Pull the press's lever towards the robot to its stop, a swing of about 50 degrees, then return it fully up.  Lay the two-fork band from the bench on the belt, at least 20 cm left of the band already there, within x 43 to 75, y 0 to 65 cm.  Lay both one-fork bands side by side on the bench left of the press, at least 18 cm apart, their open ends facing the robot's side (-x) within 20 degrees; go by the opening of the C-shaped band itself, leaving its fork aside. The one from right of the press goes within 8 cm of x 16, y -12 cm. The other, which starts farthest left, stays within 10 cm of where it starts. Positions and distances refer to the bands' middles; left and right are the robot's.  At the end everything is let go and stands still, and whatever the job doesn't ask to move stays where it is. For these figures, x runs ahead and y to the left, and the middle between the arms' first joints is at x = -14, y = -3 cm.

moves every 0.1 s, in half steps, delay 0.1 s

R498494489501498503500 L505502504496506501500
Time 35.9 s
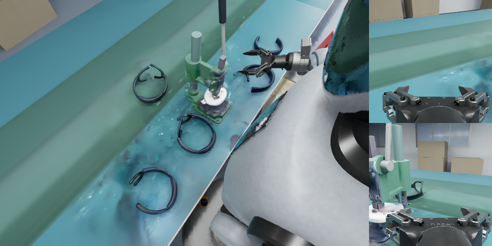C560 R554655410407526526526499596104e625642302 L419654231455556570585502553104e540634177

R497486478504496506500 L510504508494512500500
R494466449506490513492e534472469 L523508519483526500500e480452440
R493450428507486517492e548460459 L532514524476536502500e468432421
R494436413503484516490 L542516531470546507494
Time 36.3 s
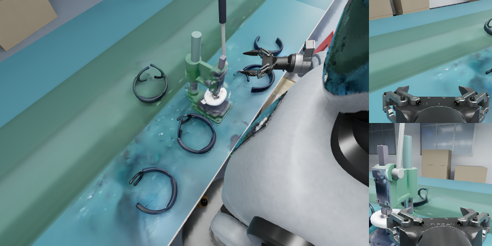C560 R553649403404518522522497597100e627639298 L422655234463561570591507541104e537628171

R493416409502484518494 L549518536468552508494
R494394424497488516492e544450458 L550514540467556510494e433418431
R495386439491494514495e561436464 L550510540471558511500e427408435
R488382456490498509492 L552510539472558514500
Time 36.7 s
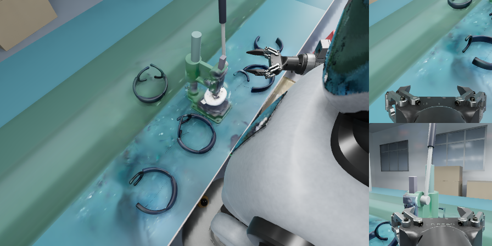C560 R552630388401505514514501599090e634632289 L431657241484575565598519503098e525614158

R482376473491504508495 L551510536474558514500
R469372492494510506492e532460488 L550506538478558516495e423426472
R463374502498514506495e534464495 L546504537480558516495e417420476
R458392505501514504492 L548500538480560516494
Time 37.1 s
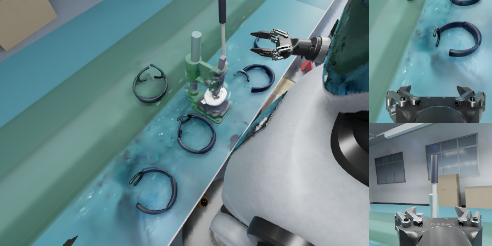C560 R548605385402499519519509598081e640624285 L440659249499584554588527460095e510600151

R457404508504514506495 L545496536482562517500
R466432507505510504492e512494515 L545494536485564514500
R476454502506506502495e525478513 L543494536487562513500e407432513
R487484500 L540492533487562513500e404426522
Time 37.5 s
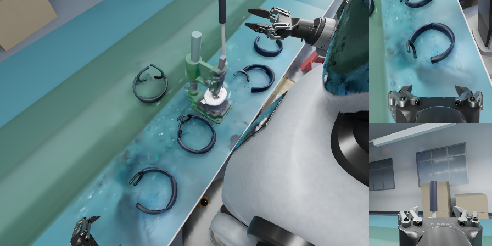C560 R541589387404495528528509596073e642623287 L449658256511591541558528424091e492587151

R494494498 L542494531487564513500
Re519476500 L540494533490564511494
Re523470500 L541496533490564509494
R499504497 L540498533489564509493
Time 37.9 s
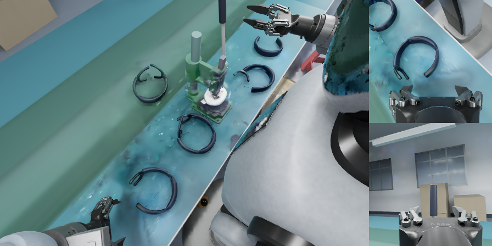C560 R540587388405495529529507595071e645620288 L458657262518595527516524404089e472573159

L541500533489564507500
L544504532487562506500
Re523470500 L544506532487562506500
Re527464501 L545508535489564507500
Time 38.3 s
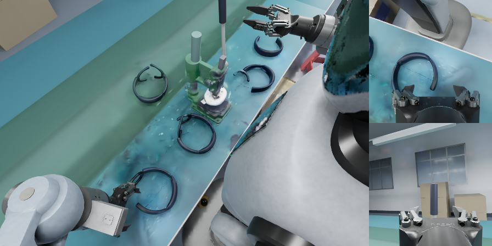C560 R540587387404495529529507596071e647618288 L466657269522597510471516406084e452557177

R499504497 L545512535489564507500
L548514533487564508494
L549516536487564508494
Re523468501 L548518538487562508494
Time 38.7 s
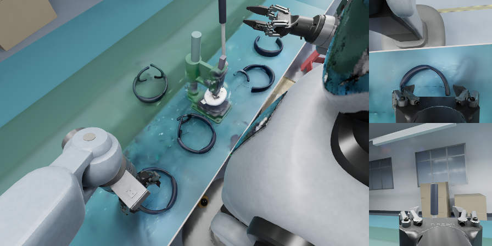C560 R540587387404495529528507596071e649614288 L475660275516598492431506428081e439546205

Re525462502 L548520538489562509500
R500504500 L550524540488562511500
L552526539487560513500
L546524537490554511495
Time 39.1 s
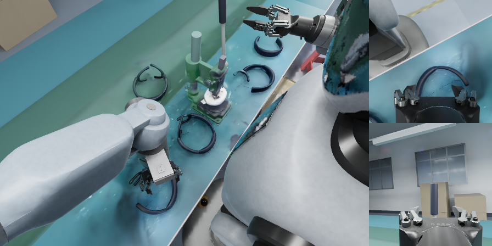C560 R540587387404495529529508596071e652610288 L484664283502598479407495465077e436543238

Re518472504 L541522533492548510495
Re520466503 L528516524495534509494
R500504500 L520512515496522505500
L506506508499508502500
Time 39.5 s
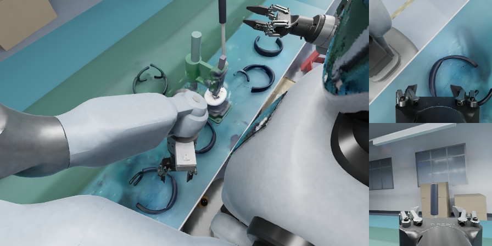C560 R540587387404495529528507596071e654607288 L491668288489596475401487494072e440545262

L501502504
hold
hold
hold
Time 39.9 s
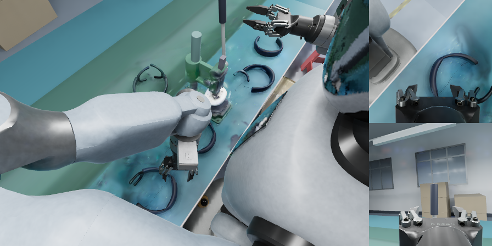C560 R540587387404495529529507596071e654607288 L492668289488596475401487496071e441546264

hold
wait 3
R490500503501500504500 L499510496497504501500
R479502506502502507500 L498520493497508501500
R454500512504504512500 L496546482496512501500
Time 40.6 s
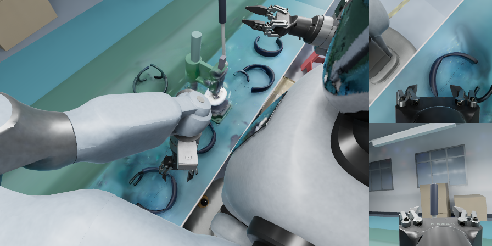C560 R539588388405494530529508595071e654608290 L491669289487596475401486498071e441548265

R431494517506504515500e493540552 L493568477496512499500
R421488513504500514484e495540570 L495576471494508498490
R425488510503498510484 L495570473496504499490
R447488507502500505460 L496550482498500499460
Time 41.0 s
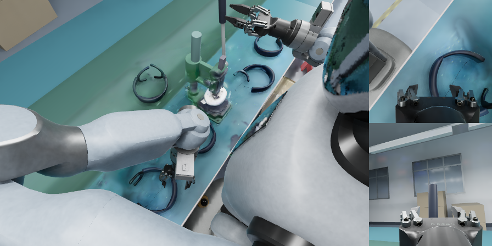C560 R526588392406485532531508595063e653614299 L489682286485596475401486506066e439557266

R466490505501500503460 L498532487498498499460
R485494501502498501471 L498514495500500500460
R494496498502498501489 L499506496500500500466
L501502498500500500477
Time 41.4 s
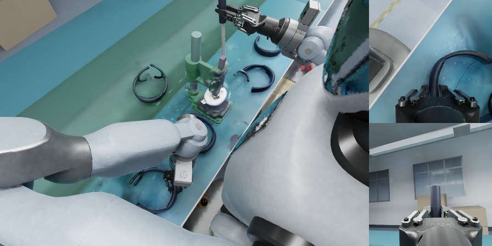C560 R521586393407483532531508595022e651618306 L489687284485595474401486506022e439562266

L503500499498500499481
R509496492503498503500 L503486499498500499481
R520492484507498504507 L503470499500500500481
R546492465515496512500 L499460502
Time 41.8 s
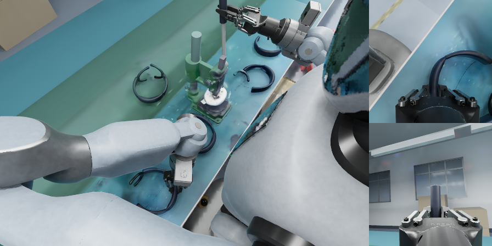C560 R522586392407482531530507595022e651618304 L489686283486595473401487505020e439561266

R566492449522492516500 L498460499
R578502440526492517500 L497476501
R581510437528494516500 L497490501
R580524439528494516500e499464441
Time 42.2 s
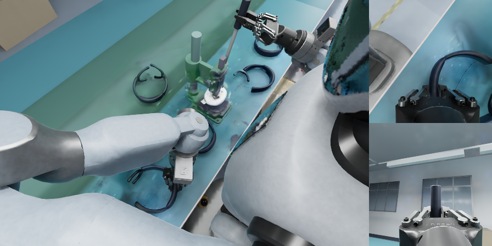C560 R535585382408467522525494597022e649616289 L489680284485596474401486505020e439557264

R578534440528496516500e504468459
R566542449525498513500
R557544456523498512500
R536536470516498508500
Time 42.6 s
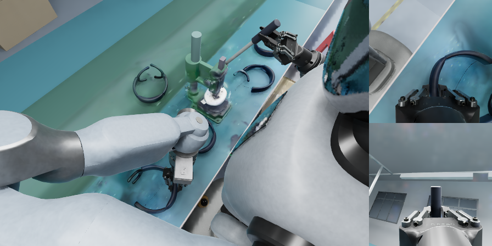C560 R550591371413453512525477594022e647612280 L489680284485595474401486505020e439556264

R518524483509500503500
R510516491506500502500
R507514492
R502510494
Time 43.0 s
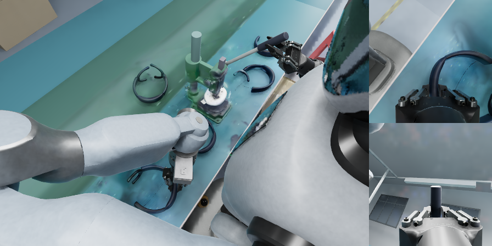C560 R555595368414449508526471592022e644614278 L489680284485595474401486505020e439556264

R499506496
R499506496
R499506496
R499506496
R499506496
R499506496
R499506496
R499506496
R499506496
R499506496
R499506496
R499506496
R490498503497500497500 L495496496500492500490
R484490509493500496500 L489492494498486499490
R462474525484498490500 L476482490500470500490
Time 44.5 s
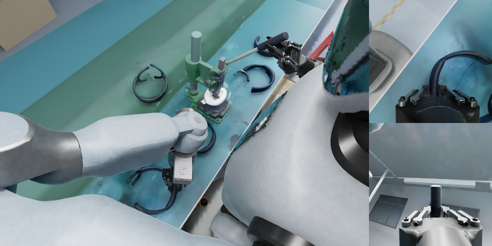C560 R554594368414449509526473593022e645614279 L489679283486595473401487502020e438555262

R443462537475498485500 L465476486500456500490
R431460546472502482500 L453470484500444500490
R426462549472504482500 L449468482500438500490e492454419
R420472553474504483500e547470578 L445468488500434500490e496456418
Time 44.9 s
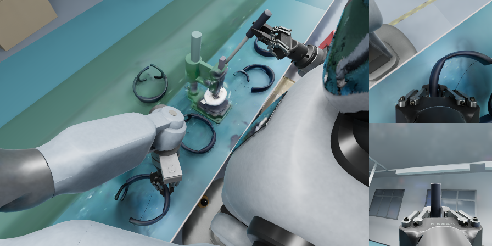C560 R542588377410461518525488596022e650611285 L482674279497595469405487470020e435550250

R419478552474504483500e544478593 L446470492500436500490
R425490546478504484500 L446476498499436502490
R436494539482504485500 L445480500499434502490
R456494523490504492500 L446492509499434502490
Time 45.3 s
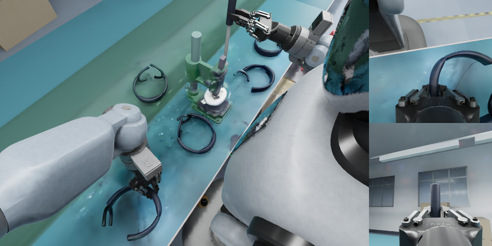C560 R527586389407477528529503596022e657608300 L474668277512595471429488431020e435544234

R473494510495502496500 L446500515499434502490
R485492499498500499529 L454516522499434502490
R493492496500498500529 L457526526499434504490
R511498493500498500526 L469538523499434502490
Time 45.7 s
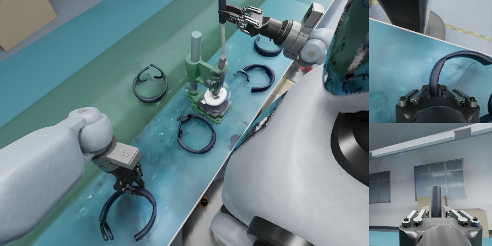C560 R523586392407481531530506595037e658608306 L465669281523595479468487406020e435545225

R526504492500500500510 L474542521500434500490
R560522497501498490510 L477540518498434499490
R585534499502494482507 L477536518497436501490
R598554521505492466509 L475528517499436502490
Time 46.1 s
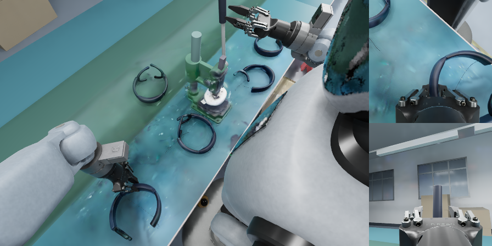C560 R530588389405484527527504596058e659604302 L460676286530595491514486402020e434550220

R598568536507488454506e527438514 L475522517499436502490
R584576550510484446509e530440555 L475518517499434502490
R570578554512482445506 L475514517499436502490
R555580549513480443500 L476516515499440502490
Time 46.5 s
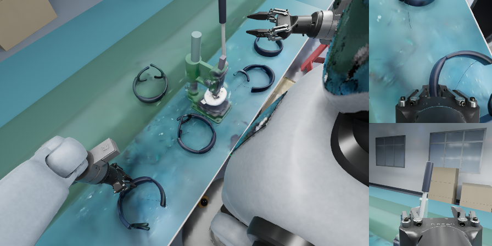C560 R547602395402515516515491598068e664591305 L455679291530595505558486420020e434555213

R550584547513478443500 L478518516500444500490
R541586535512472447500 L485526507500458500490
R538588526511468449500 L489530502497472501490
R540586518511464451500 L496528501498486499490
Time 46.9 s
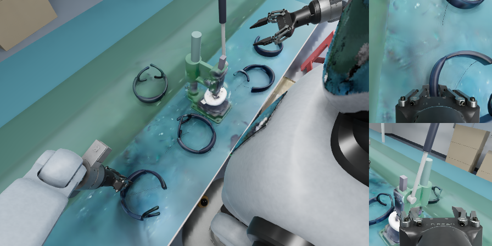C560 R556620402414551502490480598070e667579325 L451683294526595515582487445020e435560207

R546580514510462453500 L496524501500494500490
R554574516512460453500 L497516501500498500531e495486520
R558570516513458456500 L500506500500498500531e496476524
R564566518514456458500 L491488497499500504535
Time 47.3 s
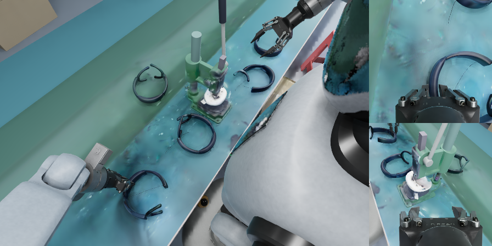C560 R566636405438577486456481588070e664570343 L451687294526595517585486449031e435560208

R568564519516456459500 L489476494499502502518
R569560520522456461500e479466543 L499446496500510500515
R569556520523456464500e486470529 L503424497501518503510
R573556516524456466500 L533430515503534503511e505440523
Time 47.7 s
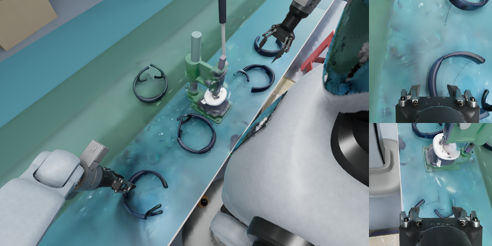C560 R581649409469594483426488566070e660565354 L450679293526595515582486445061e435555209

R570552518527454469500 L560450527505548504507e499444552
R564548511526458473500 L584478533503558503505
R558542509524462479500 L591496537505560504500
R539530503517472487500 L598508542505560504500
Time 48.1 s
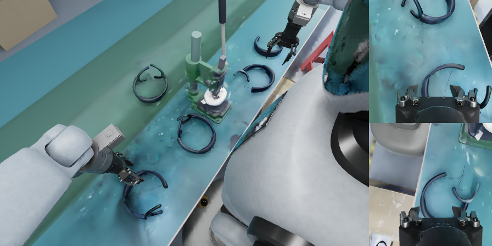C560 R595660415494600497408495539070e659562354 L462670299528596510559491420070e436545218

R526518498511484493500e512514479 L600514543504558501500
R510508497505492498500e507518486 L598510546507558504500
L596504548508558509500
R496498499 L595486549512554515500
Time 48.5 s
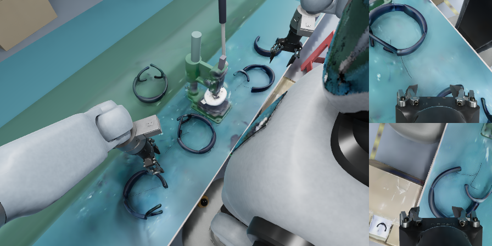C560 R600663415498600504404497528070e661563351 L481671308526596502522496402070e435544239

L594472553515552518500e524482591
L584476544515546518500e524488578
L582486539516542516500
L557498524511530510500
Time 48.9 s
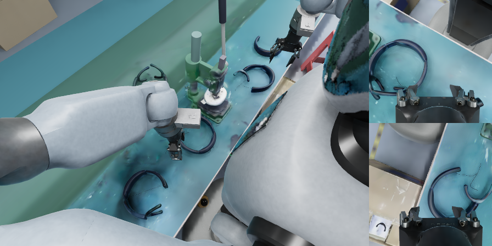C560 R600663415498600504404497528070e661563351 L499667318516599505487507401070e440541256

L537500515507520504500
L513502506504508501500e499512510
L508502503e496514501
L503504499
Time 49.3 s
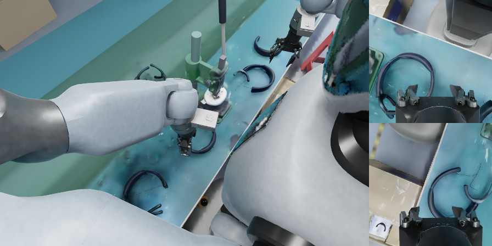C560 R600663415498600504404497528070e661563351 L505667321513599508474511404070e442540263

hold
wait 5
R502512505500494500500 L501510503499498502500
R508524509498486499500 L502520505499496502500
R514558515498480499500 L508548507500496500500
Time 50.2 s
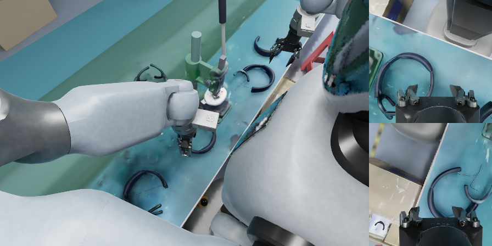C560 R600664416498600504403497525070e661564352 L506668321512599508475511404070e442543264

R516582520498474499500 L509570510500494500500e493568527
R515596512496482499491 L511578506500496500490e493578527
R509596510496492499491 L513572505500498500490
R507572504498498499460 L508550503500498500460
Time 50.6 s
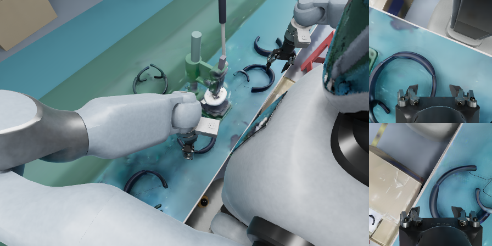C560 R602680419497600503401497510066e658564357 L508681323512599509478511403066e441554269

R506546502500500500460e490510518 L503532503500500500460e497540503
R504520501500500500460 L499514504500500500460e495526496
R500506500500500500467 L502506501498498499466
R499502502500500500479 L499500502500498500478
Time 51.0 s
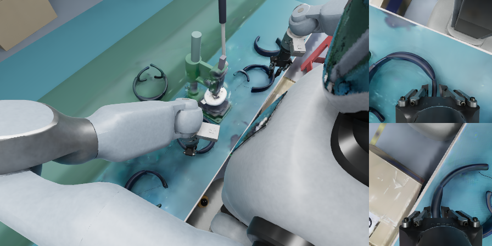C560 R603688419497600502400497509021e656566361 L508687323512599508478511403017e441560271

R499502502500500500482 L500500500500500500490
R499486502500502500482 L500484500500500500490
R499472502500502500482 L500470500500500500490
R497462501 L499460502
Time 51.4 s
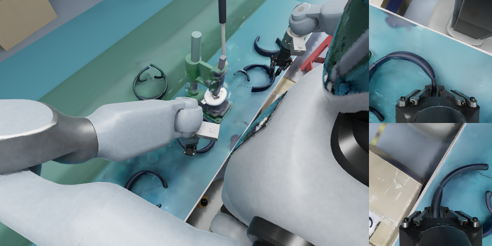C560 R603686419498600502401498510020e656566360 L508686323512599508478510403011e441560270

R498462499 L497460501e491488478
R498478499 L499474502e493498483
R500492500 L501490503
hold
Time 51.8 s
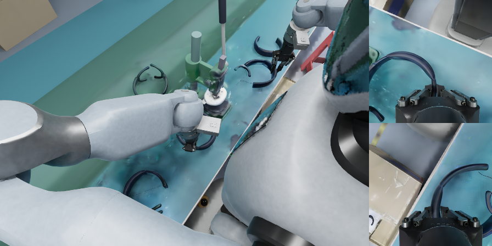C560 R602680420497600502401497510020e658566358 L508680323511599508478511403011e440557267

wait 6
R499492489 L487500502500496500490
R500482481498504499490 L473498504500492500490
R498462455498508499490 L440494507500482500490
R499448436498510499490 L413492513500474500490
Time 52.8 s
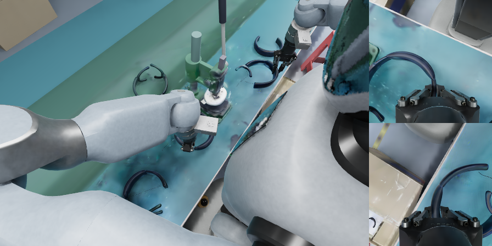C560 R603678416498600501401498512020e659565354 L505679323512599508482510402011e439557264

R496444408495506502490 L386482518501468503490
R491444396493504502490 L379472520501466503490
R486450385491498501490 L377464526503466503490
R476458384491490501490e518490430 L378462530503466503490
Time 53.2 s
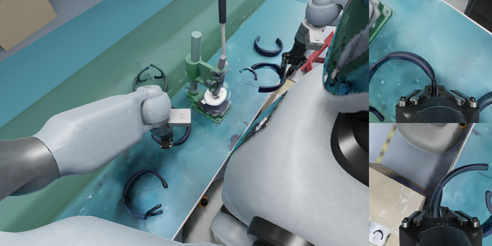C560 R603667398498600497402498517020e664562341 L484675326509599511504510401011e435555253

R469466381490484503490e513492443 L378478530502464501490
R457470384490480505490 L372496528502462501490
R448474387488476504490 L371514524502462501490
R438476392487474506490 L373522520500462500490
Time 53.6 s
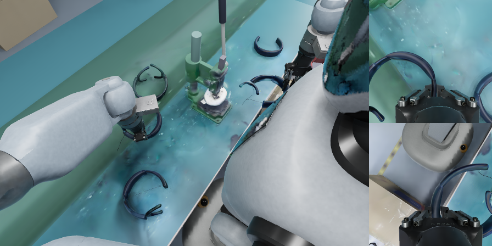C560 R597660375496599489400497507020e666560332 L460672331505599514529512405011e434554245

R420478405487472506490 L373528518500462500490
R410478416487470506490 L371530519500464500490
R399478431489470509490 L380536518500466500490
R396480441489470509490 L386540518500466500490
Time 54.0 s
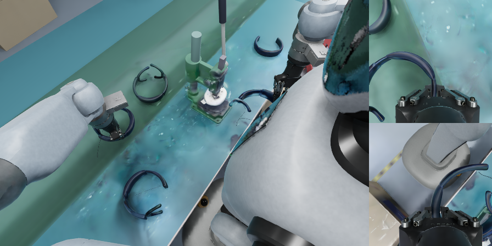C560 R581655356495598479401492489020e663559341 L436678335503599514552511415011e433560245

R388480451491468508490 L419538515500476500490
R385480459491468508490 L439534511500484500490e504520525
R385482467493464508490 L470526509500492500490
R384484475495464509490 L480520504
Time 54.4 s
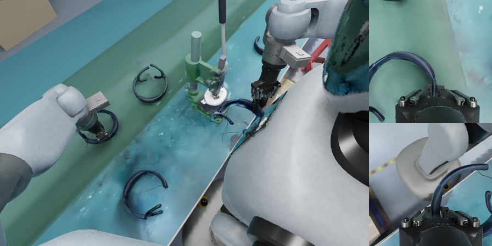C560 R558651346496595470406486468020e648564370 L422685337501599514564510424011e433565248

R386488476497458508490 L493510502499498502540
R387490478499454508490 L497504503500500500540
R395496479503448510490 L499490502502500501540
R403500481508446509490 L498478499502500501523
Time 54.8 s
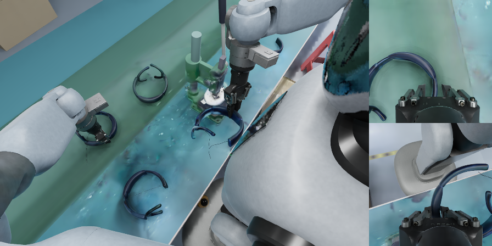C560 R536649340500595468422480440020e619567394 L420687337501599514565510425042e433566249

R414508485509442510490e349474546 L498448495500500500519
R421514490511440512490e361464529 L498422493500500500512
R432524502513442511490 L496410494501500503511
R434530503513442511490 L498414493502500501506
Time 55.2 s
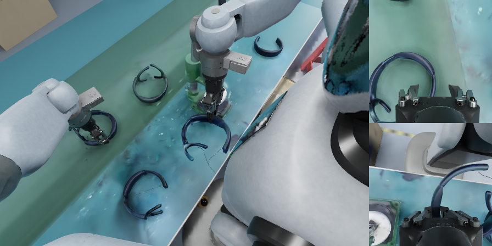C560 R520651337505597476456480412020e590564402 L420676336501599514565510425066e433560246

R435540510511442510490 L502438494
R437548512509442510490e364342464 L499460496e506462496
R434554520508444509490e337264425 L503482499e505472504
R433558553516436510490e334278405 L496492501
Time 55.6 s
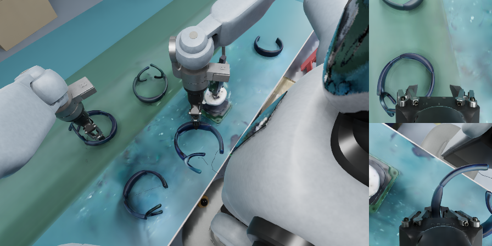C560 R507659335505598482494482402020e569558401 L420665334501599515566510425070e433553242

R430574575520430509490e351360409
R429580579520430509490e376440430
R433582566514442507490e407502457
R440580545508456507490
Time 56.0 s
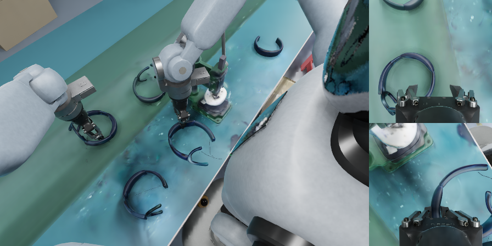C560 R493672344502600493538493408020e544536389 L420665334501599515566510425070e434551243

R459568528504470506490 Le503488510
R473554518503482503490e446508467 Le505486510
R486536510502492501490e448486459
R492522512
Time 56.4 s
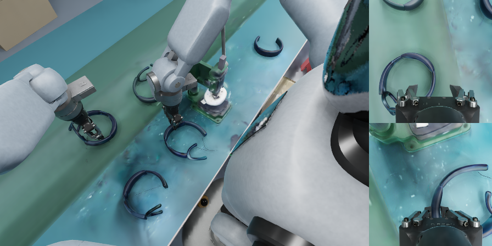C560 R486685348500600496556496417020e534541384 L420665334501599515565511425070e434550244

R494510511502498501532
R496504505502498501532e492496491
R499502502500500500527e492494491
R497500503500500500509
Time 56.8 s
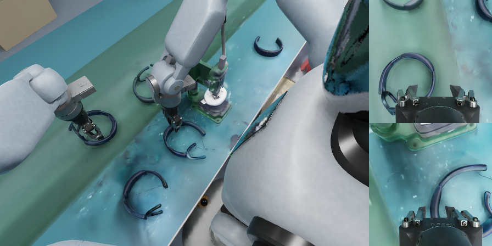C560 R485687349500600497557497418045e530540381 L420665334501599515565511425070e434550244

R496500505
R496498505
hold
hold
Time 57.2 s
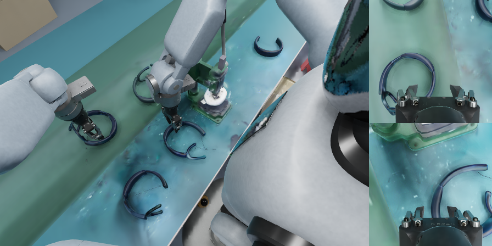C560 R485687349500600497557497418050e530539381 L420665334501599515565511425070e434549244

R500490500500500500509
R500478500499500502509
R500448500500500500515
R503426499500500500510e516424472
